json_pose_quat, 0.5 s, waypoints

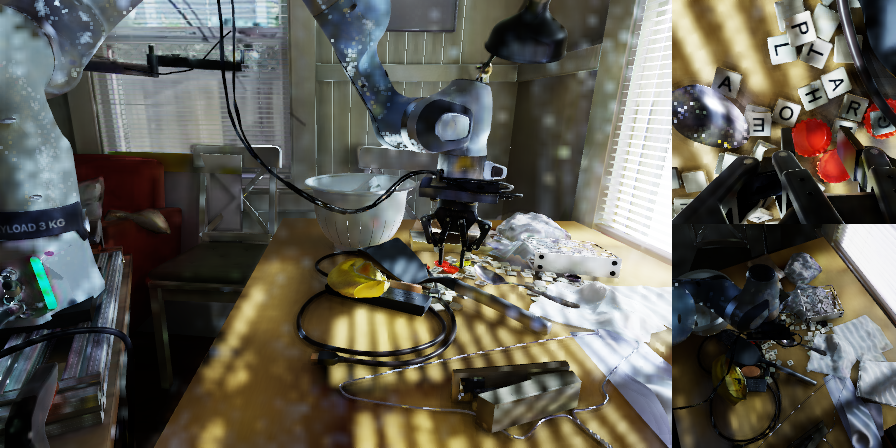R 691 -67 25, -1 1 -100, -67 74 1, 38. Camera 151 -671 315, 40 88 -27, 91 -42 1
{"arm": {"position": [0.691, -0.067, 0.025], "rotation": [0.003, 0.361, -0.933, -0.005], "gripper": 0.038}}

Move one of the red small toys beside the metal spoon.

{"arm": {"position": [0.690, -0.067, 0.015], "rotation": [0.000, 0.359, -0.933, -0.001]}}
